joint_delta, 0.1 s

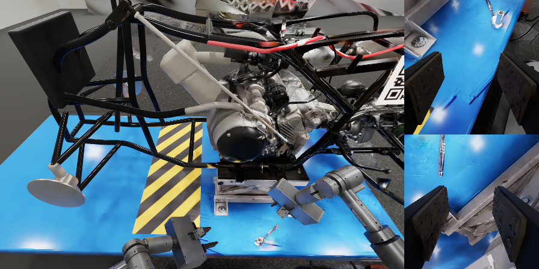R joints 95 -95 -94 -108 16 88 -113, 429 -293 164, 30 5 -95, 66 71 24, 36. L joints 92 112 -45 -88 -12 32 19, 346 -29 114, 31 -72 -62, -91 -41 2, 46. Torso joints 13. Base. Camera 83 0 863, 74 -1 -68, -1 -100 0

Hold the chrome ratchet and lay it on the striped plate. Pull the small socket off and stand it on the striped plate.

R537487550602594550491499 L410524521590445479517499 B500500500
